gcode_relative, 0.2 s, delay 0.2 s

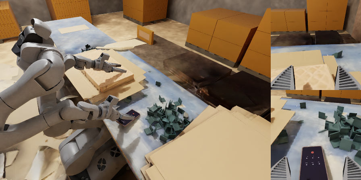R 294 -235 107, 75 19 -63, 25 -97 0, 119. L 477 134 179, 91 -6 -41, -7 -100 0, 91. Camera -17 -832 839, 42 65 -63, 84 -54 0

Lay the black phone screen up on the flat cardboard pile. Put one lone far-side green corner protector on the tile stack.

T1 G91 G1 X-2.5 Y3.4 Z-18.0 A-0.9 B2.1 C1.4 S119.2
T2 G91 G1 X15.2 Y-25.1 Z-0.6 A-0.1 B0.2 C-0.9 S82.4
